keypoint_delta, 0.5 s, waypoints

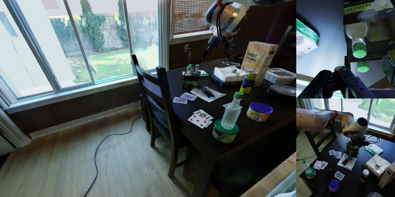R 369 254 868, -36 89 28, -62 0 -79, 50. Camera 462, -4 54 84, 100 8 0

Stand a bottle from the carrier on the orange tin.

R483548515498499498504500505
